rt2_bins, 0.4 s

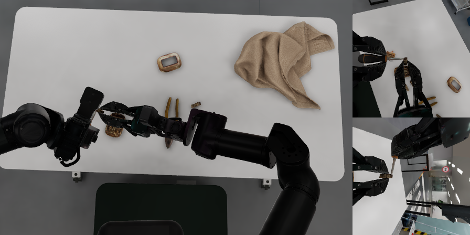R 422 165 157, 27 93 -23, 96 -28 -3, 11. L 368 203 184, 28 7 -96, -38 -91 -18, 18. Camera 180 -61 1291, 20 0 -98, 2 -100 0

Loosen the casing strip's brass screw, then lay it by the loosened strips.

0 128 128 128 128 128 128 255 129 127 128 127 128 128 255
